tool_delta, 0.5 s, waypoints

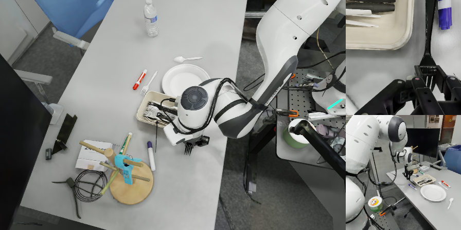R 59 847 318, 2 100 2, 96 -2 -27, 25. Camera 893, -1 89 47, 100 1 0

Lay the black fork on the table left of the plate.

R494494525502498500475
